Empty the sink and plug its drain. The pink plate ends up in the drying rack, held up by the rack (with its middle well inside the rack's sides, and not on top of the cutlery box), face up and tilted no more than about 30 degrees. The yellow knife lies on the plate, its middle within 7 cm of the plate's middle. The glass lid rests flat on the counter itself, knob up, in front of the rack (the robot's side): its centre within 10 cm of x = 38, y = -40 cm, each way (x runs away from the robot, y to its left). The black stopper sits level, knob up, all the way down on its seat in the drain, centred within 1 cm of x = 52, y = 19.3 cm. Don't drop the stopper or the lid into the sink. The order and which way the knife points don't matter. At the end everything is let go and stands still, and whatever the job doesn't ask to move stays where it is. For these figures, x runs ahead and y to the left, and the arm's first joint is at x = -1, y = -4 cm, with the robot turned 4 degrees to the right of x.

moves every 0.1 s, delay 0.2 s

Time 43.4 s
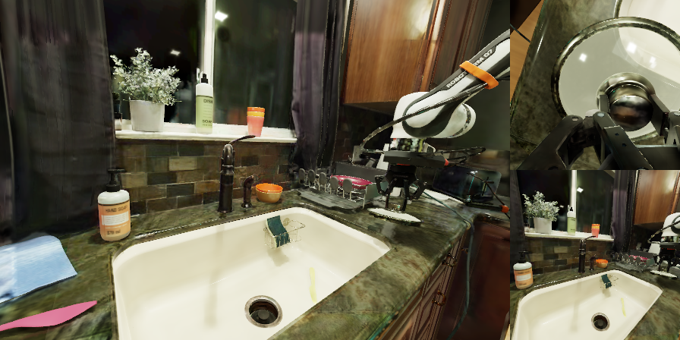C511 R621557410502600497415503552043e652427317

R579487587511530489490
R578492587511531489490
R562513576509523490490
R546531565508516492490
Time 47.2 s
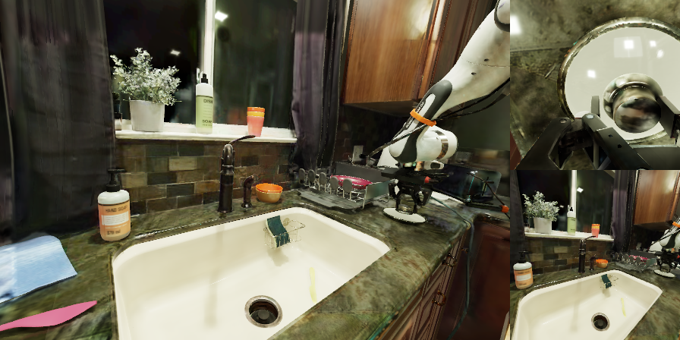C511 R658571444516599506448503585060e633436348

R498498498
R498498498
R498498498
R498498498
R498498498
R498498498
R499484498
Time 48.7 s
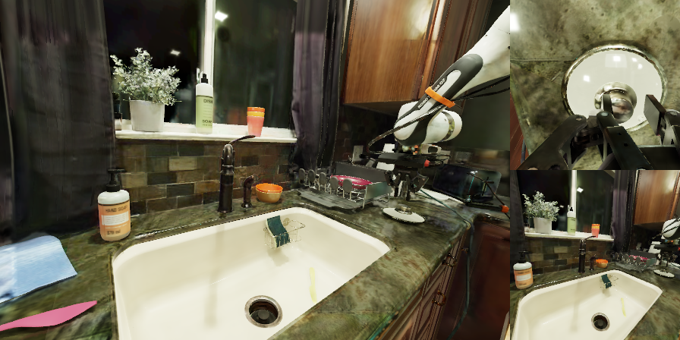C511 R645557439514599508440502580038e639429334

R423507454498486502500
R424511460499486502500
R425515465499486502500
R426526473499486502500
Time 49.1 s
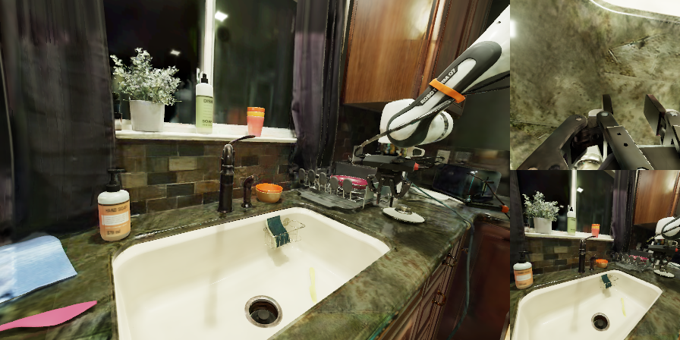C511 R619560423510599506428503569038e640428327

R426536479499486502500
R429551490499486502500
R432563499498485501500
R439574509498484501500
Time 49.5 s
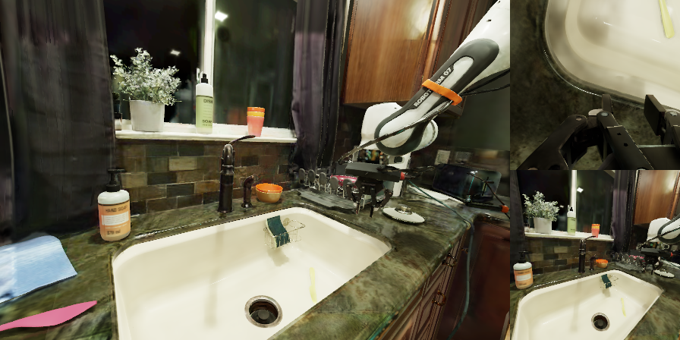C511 R595567412507600506417502556038e634428328

R442580519498484500500
R445586522498484500500
R446590522498485500500
R454586519498486501500
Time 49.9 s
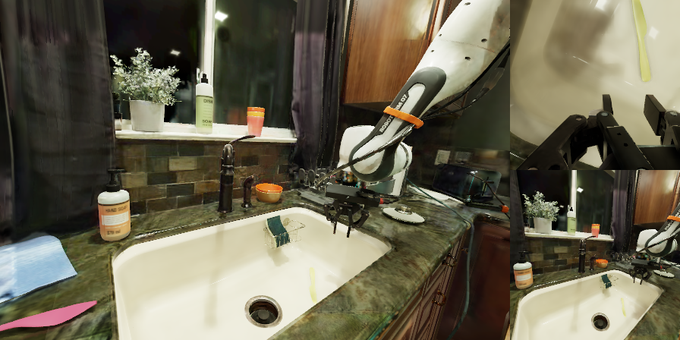C511 R577586408503600505409501542038e616436338

R460581516498488501500
R469565514498491501500
R476550513499493502500
R483531514499496502500
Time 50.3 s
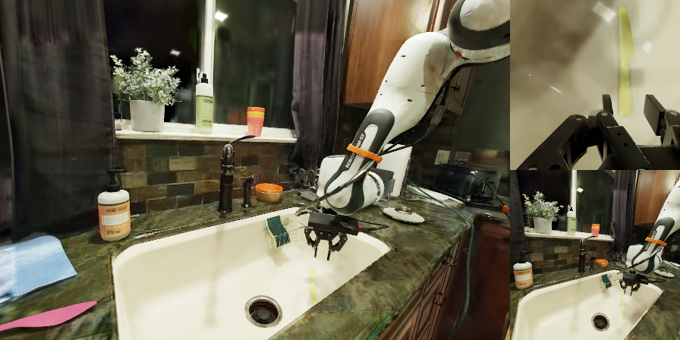C511 R565608409503600504404502528038e601450351

R488517513
R492508513
R494505512
R495504510
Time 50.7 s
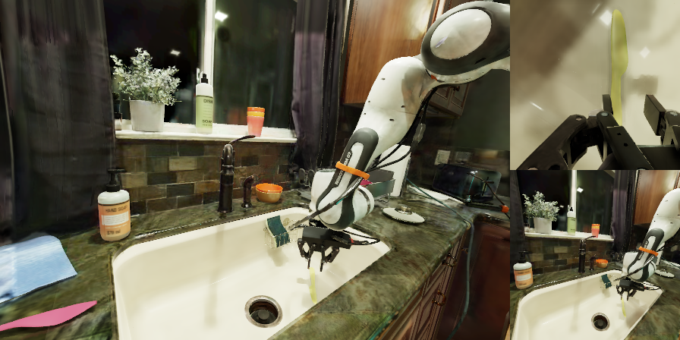C511 R561617409502600504403501524038e596458356

R496505509
R497505507
R498505505
R499504502
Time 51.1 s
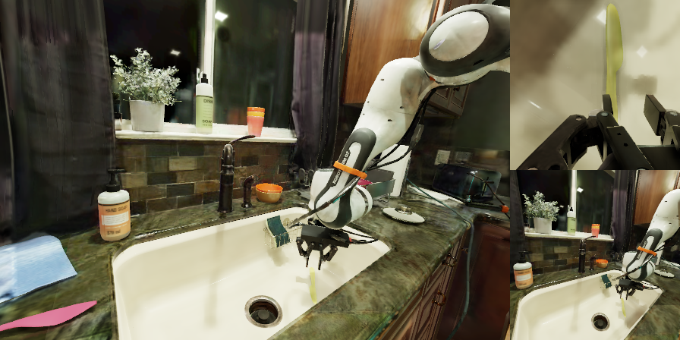C511 R560618411501600504403500524038e596459357

hold
hold
R501498498
R501498498
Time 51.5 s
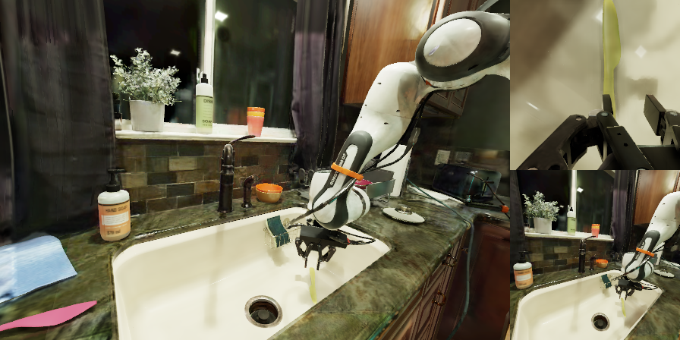C511 R559619412501600504403500524038e596461358

R501498499
R501497499
R501497499
R501497499
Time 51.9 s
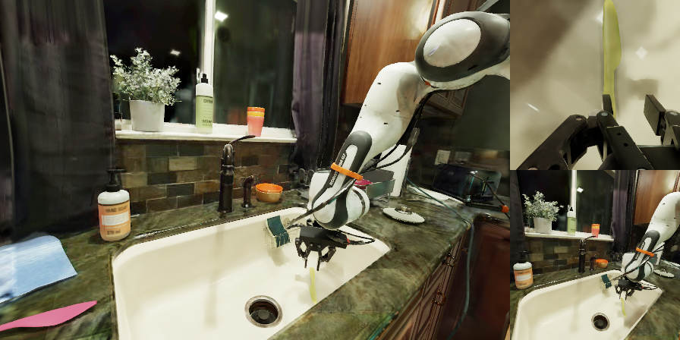C511 R559619412501600503403500524038e596461358

R501497499
R501497499
R505508503
R509517505500499500500
R512524507
R511525507
R505527507
R499526506
R496525506502499502500
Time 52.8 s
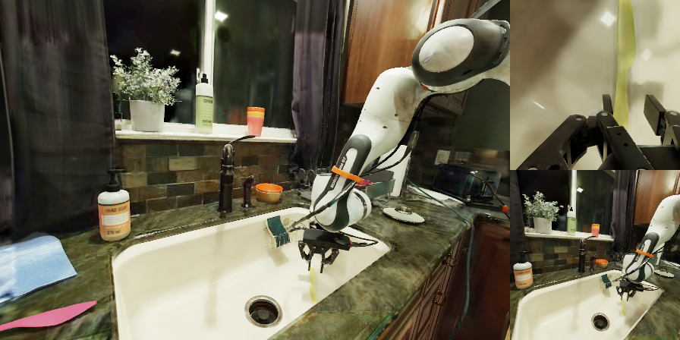C511 R563623413502600501403502523038e596463360

R495523505502499502500
R496521506502499502500
R497520506
R497519506
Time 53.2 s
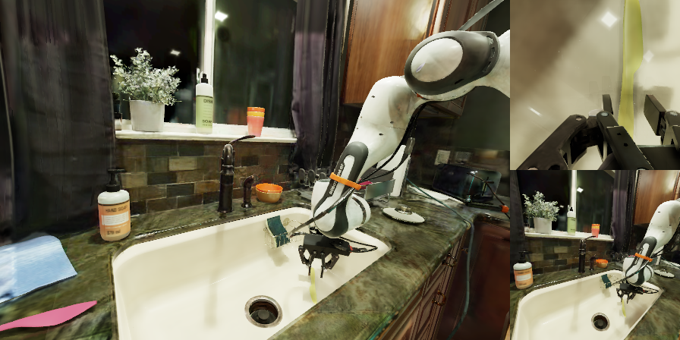C511 R564627413502600501403502523038e595466362

R497519506
R496516505
R496513505
R496511505
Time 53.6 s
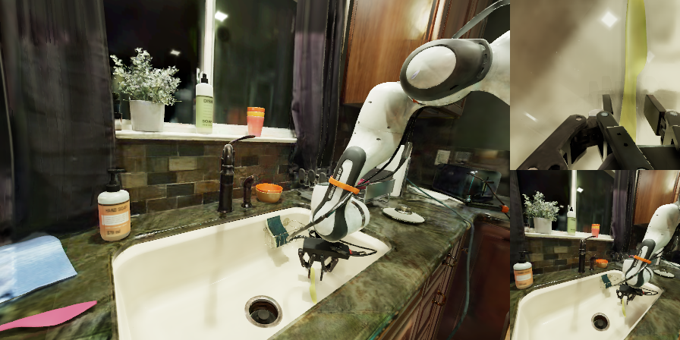C511 R564630413502600501403502523038e594469364

R497509505
R497509504
R498508503
R499506502
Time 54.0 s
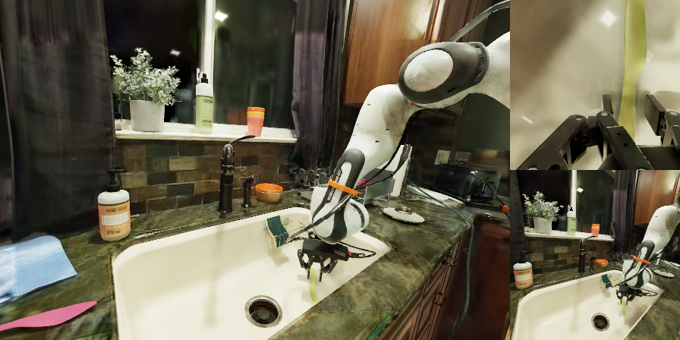C511 R563631414502600502403501523038e594470364

R499503501
hold
hold
hold
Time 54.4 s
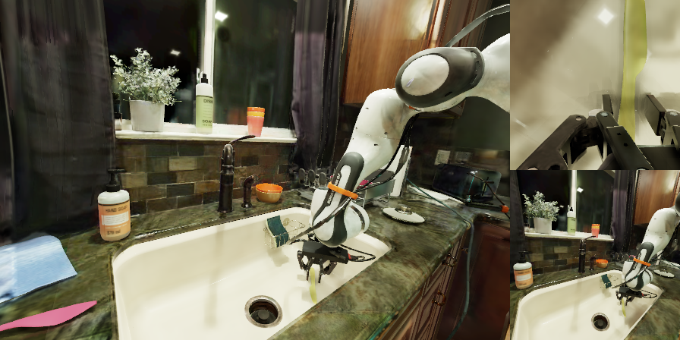C511 R563633414501600503403500522038e594471365

hold
R500501500500500500462
R500501500500500500462
R500501499500500499466
R501498498500500499475
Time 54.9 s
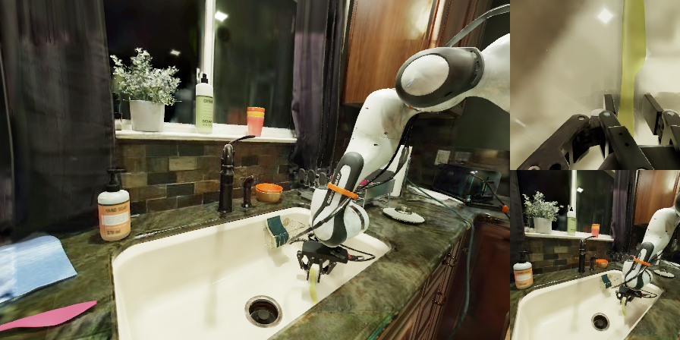C511 R563633414501600503403500522030e594471365

R501499498500500499484
R501499498500500499486
R501499498500500499486
R501499498500500499486
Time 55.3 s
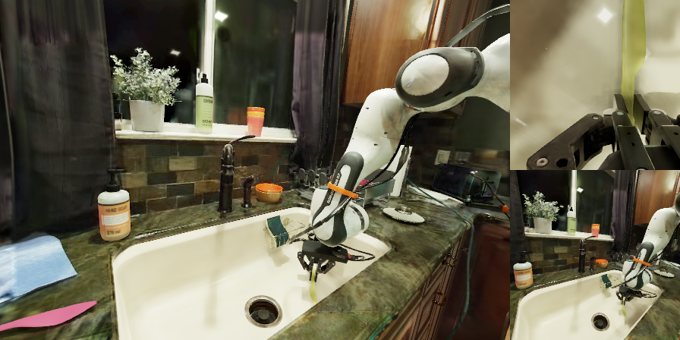C511 R563633415500600503403500522015e594471365

R501499498
R501499498
R501499498
R501499498
R502498499
R503498499
R503499499
R503499499
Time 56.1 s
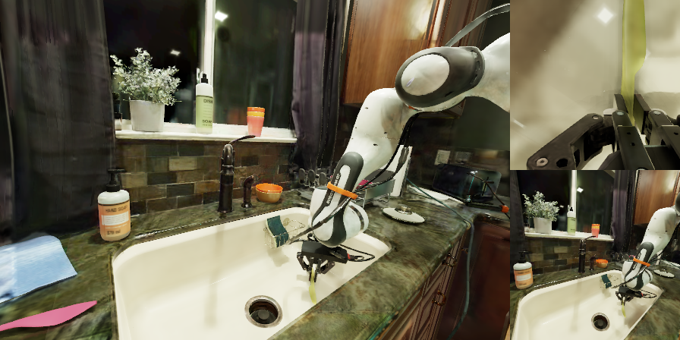C511 R562633414501600503402500522015e593471365

R503499499
R503499499
R502499499
R501499499
R501499499
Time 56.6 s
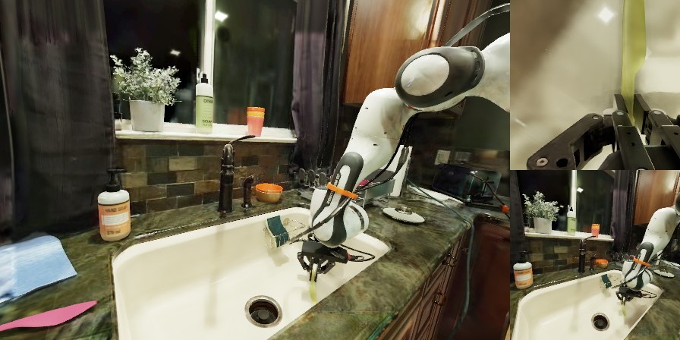C511 R563633414501600503403500522015e593471364

R501499499
R501499499
R501499499
R501499499
R501499499
R500499499
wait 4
R499486500
R499473500
R501449504500498501490
R502429507500496501490
R506413512500494501490
R510404515500491500490
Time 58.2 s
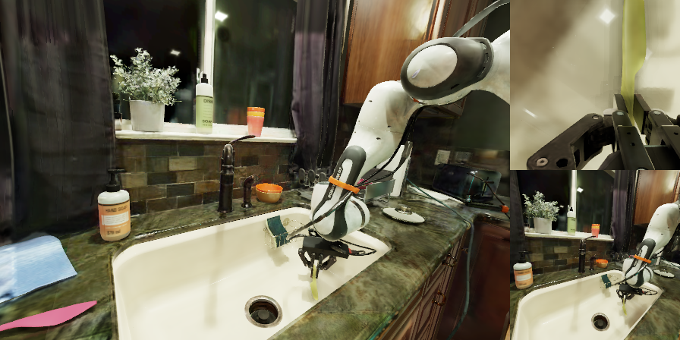C511 R563627414502600502403501523015e596466362

R514401516500489500490
R515402516500488501490
R516404517500488501490
R516406518501488501490
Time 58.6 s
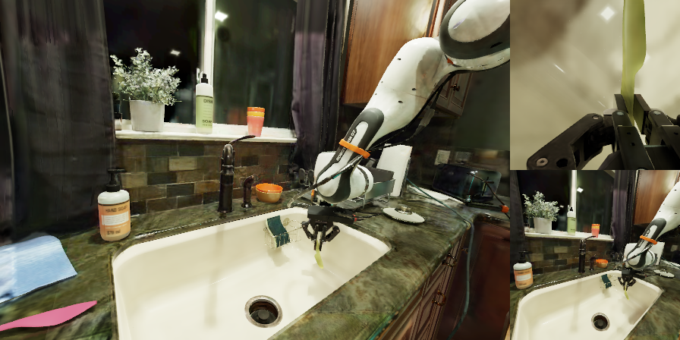C511 R565601419502600502401501517015e605450354

R515407519501488501490
R514408520501488501490
R514409524501487501490
R515409530501487500490
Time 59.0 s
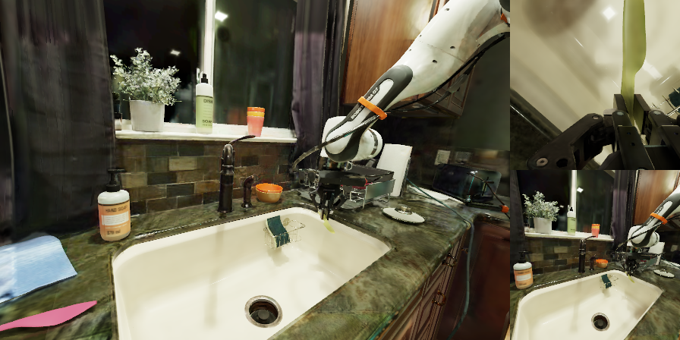C511 R569573424501600501400501508015e618437343

R519414540502486500490
R523419549502486500490
R531433562502485500490
R536445571501485500490
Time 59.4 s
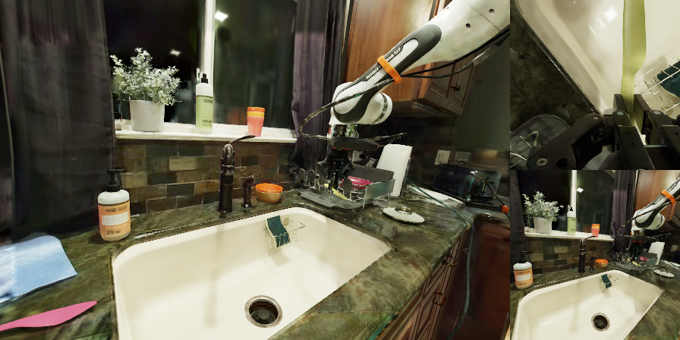C511 R575547429501600500400501497015e627431335

R541464581501485500490
R541478587501486500490
R540496592500487500490
R539508595500487500490
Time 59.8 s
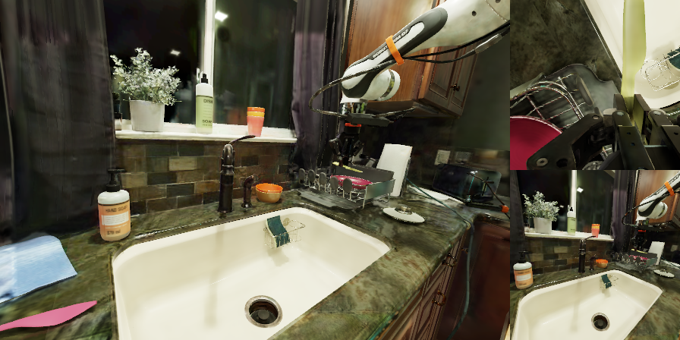C511 R589529445501600501401501485015e630431336

R539516596500487500490
R539519597500487500490
R535518591500488500490
R531516585500489501490
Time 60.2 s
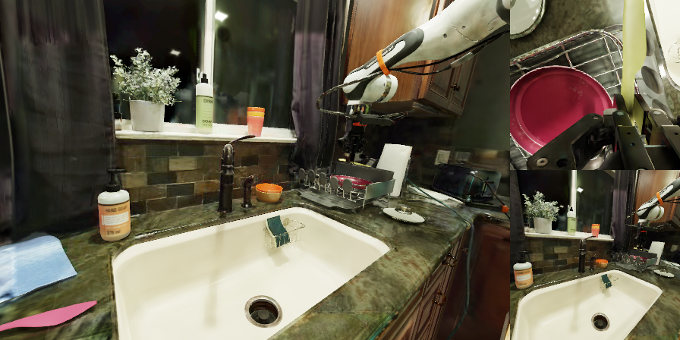C511 R604529466501600500403501475015e628438350

R521513571501491501490
R513511559501492501490
R504508543502494501490
R497505531502495502490
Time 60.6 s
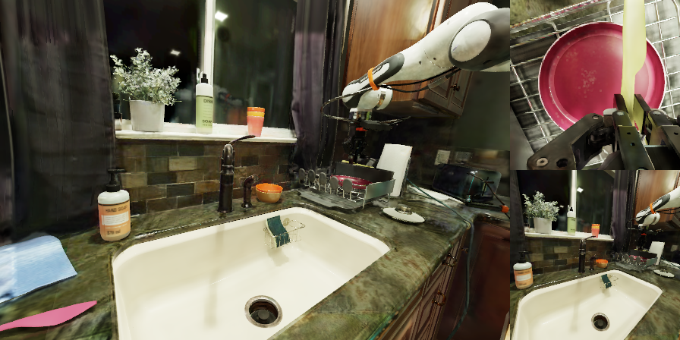C511 R616532484502600499405501468015e627449365

R494503523502496502490
R494502518502497502490
R495503516502497502490
R496504515502497502490
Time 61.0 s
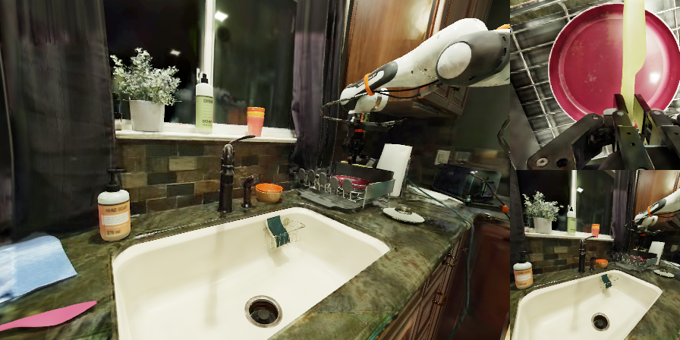C511 R617533489503600499406502466015e627455371

R497504514502497502490
R498502511
R498499508
R498497504
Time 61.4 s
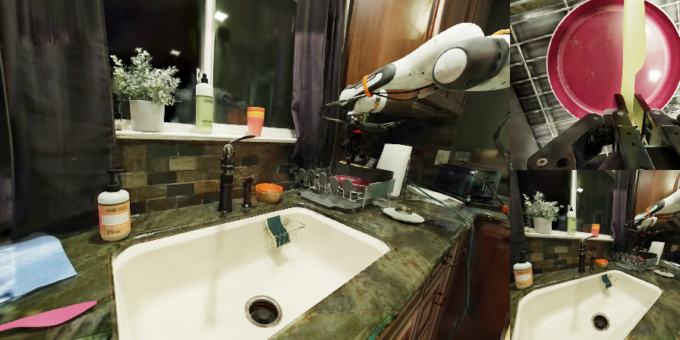C511 R617534492501600499407501464015e627457373

R498497502
R499498500
hold
hold
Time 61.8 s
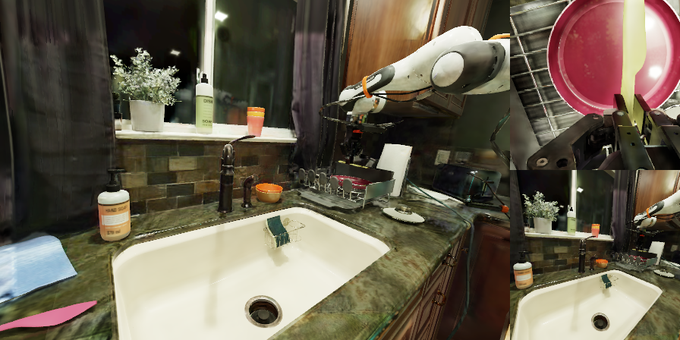C511 R616534494501600500407501463015e628459374

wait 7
R501515500
R502530501
R502542501
R501548501
R499543501
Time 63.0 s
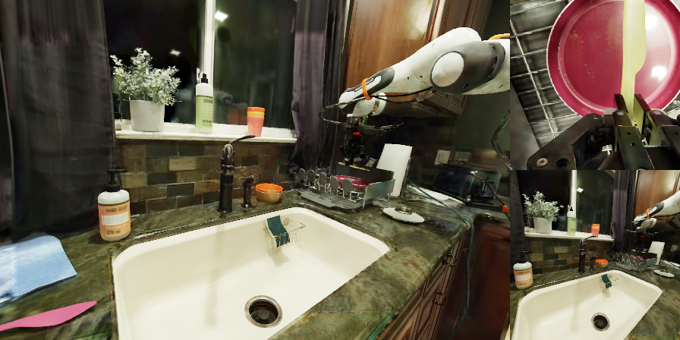C511 R617538494501600501407501464015e628459374

R498535501
R498523501
R498515501
R498509502
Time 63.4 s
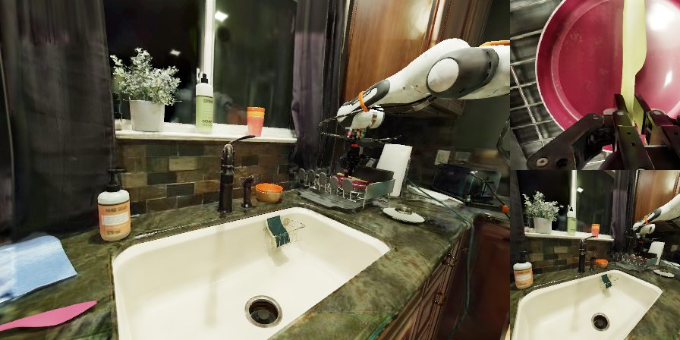C511 R617551494501600500407501464015e627461375

R497506502
R497504502
R497503502
R498503502
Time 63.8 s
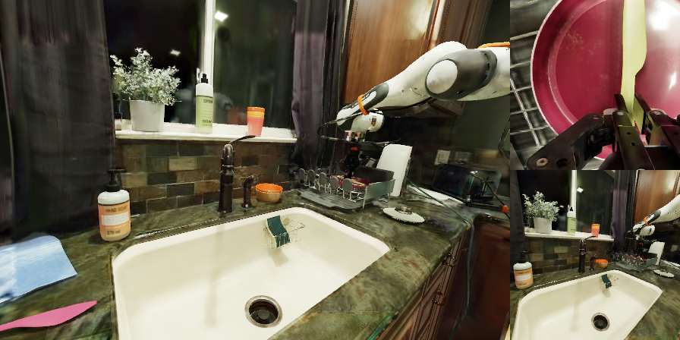C511 R617554494501600500407501464015e627462376

R498503502
R498502502
R499502501
hold
hold
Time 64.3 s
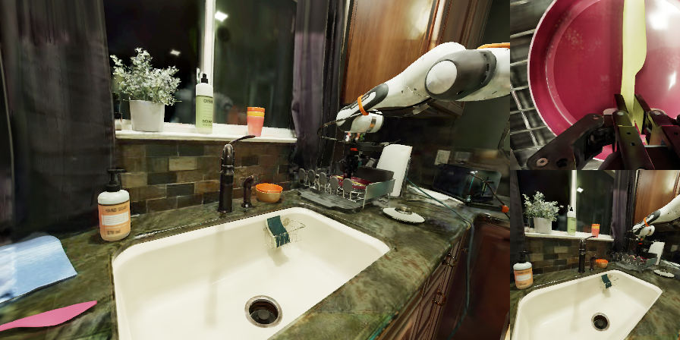C511 R617554494501600501407501463015e627462376

hold
R500499501500500500522
R500499501500501500522
R500499501500501500521
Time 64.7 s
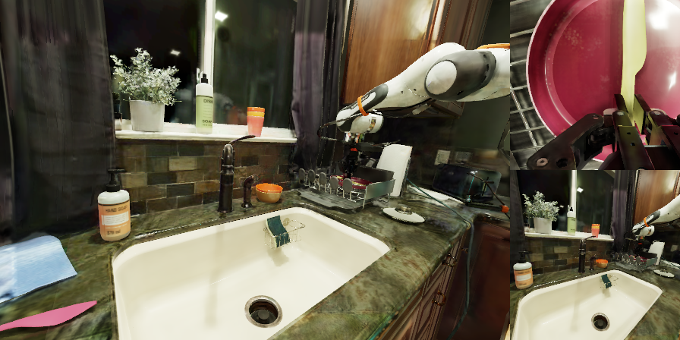C511 R617555494501600501407501463015e627462376

R500499501500500500513
hold
hold
hold
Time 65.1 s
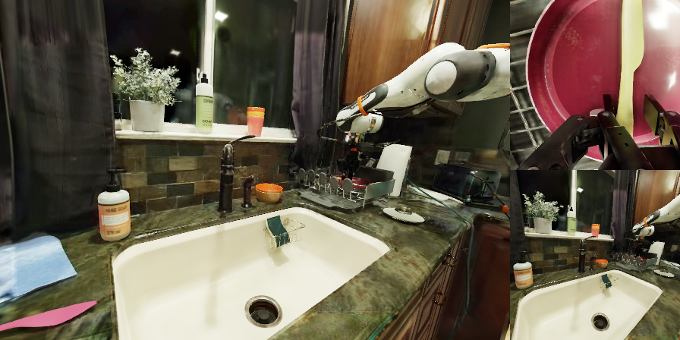C511 R617555494501600501407501463036e627462376

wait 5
R501490498
R502479497
R504461494
R506447489
R507442486
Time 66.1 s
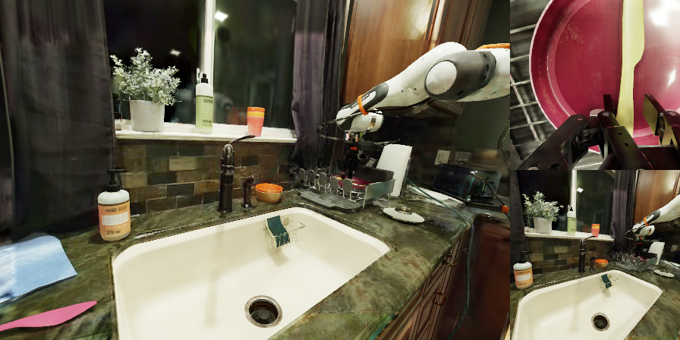C511 R617552495500600502407501463036e627462376

R508443485
R508455486
R508467487
R507482489498500498500
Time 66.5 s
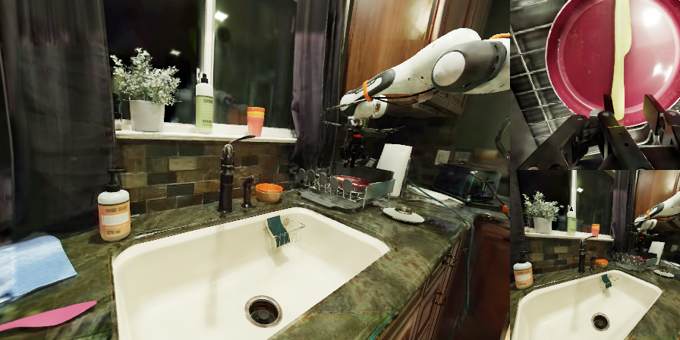C511 R617537494499600502407500464036e628458373

R507491491498500497500
R506496492498500497500
R506497492498500497500
R506497493498500497500
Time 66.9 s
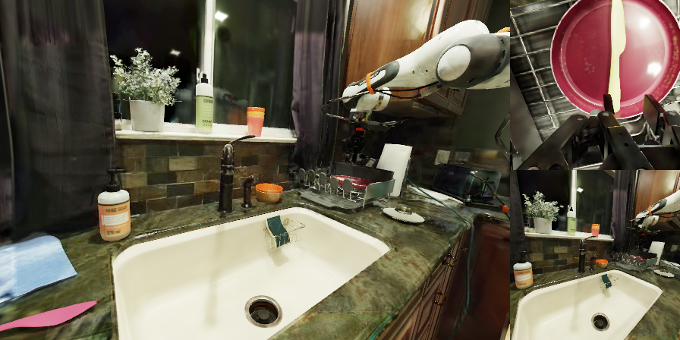C511 R617531493498600502407499464036e629456372

R506497493498500497500
R505497494
R503497496
R501497497
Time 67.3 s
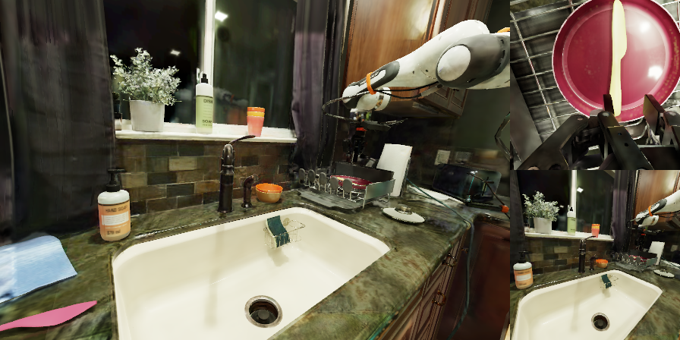C511 R618531492500600500407500463036e629456372

R500498498
R499499498
hold
hold
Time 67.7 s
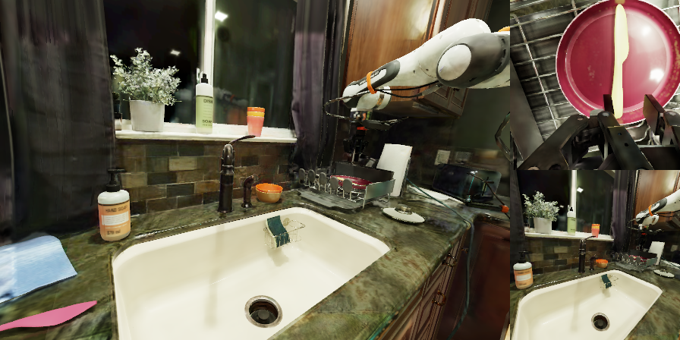C511 R619530491501600500407501463036e629456372

hold
hold
hold
hold
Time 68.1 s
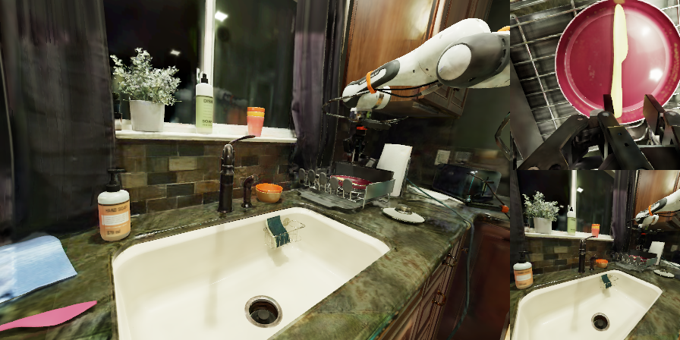C511 R619530491501600500407501463036e629456371

hold
hold
hold
hold
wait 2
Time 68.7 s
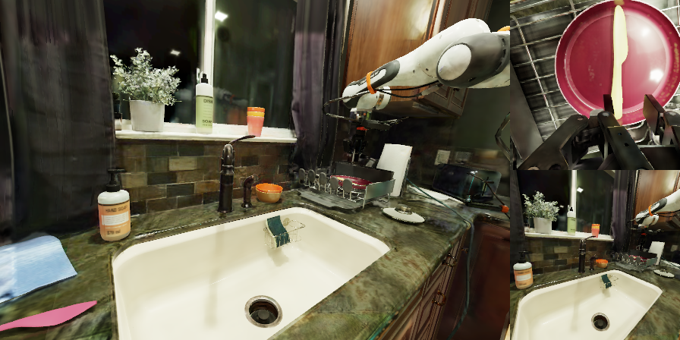C511 R619531491501600500407501464036e629456371

hold
hold
hold
hold
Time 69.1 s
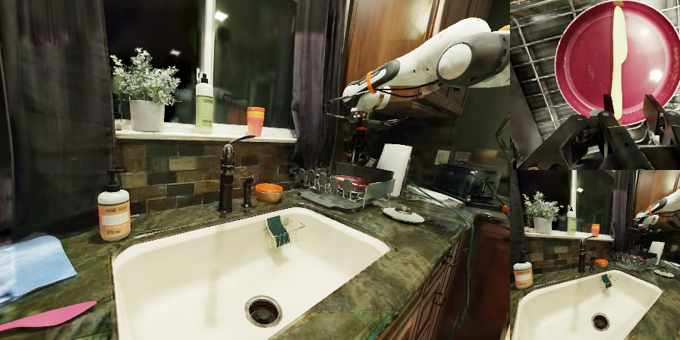C511 R619531491501600500407501464036e629455371

hold
hold
hold
hold
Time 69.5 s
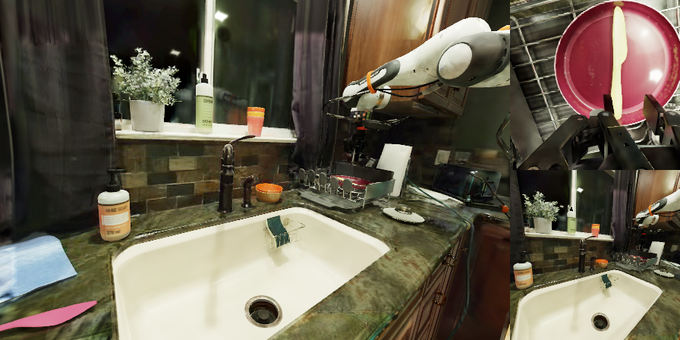C511 R619530491501600500407501464036e629455371

done
